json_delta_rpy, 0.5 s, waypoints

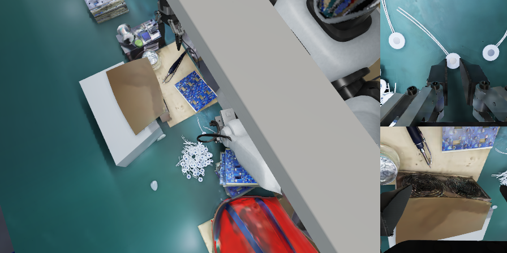R 286 -300 218, 19 37 -91, -21 92 33, 97. L 255 65 12, -5 -19 -98, -97 25 0, 17. Camera 451 160 912, -11 -21 -97, -88 47 0

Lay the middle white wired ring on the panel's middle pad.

{"right": {"position": {"x": -0.1, "y": -0.2, "z": -0.1}, "grip": 1.00}, "left": {"position": {"x": 0.4, "y": 0.1, "z": 7.8}, "rotation": {"roll": 0.0, "pitch": 0.0, "yaw": -0.1}, "grip": 0.00}}
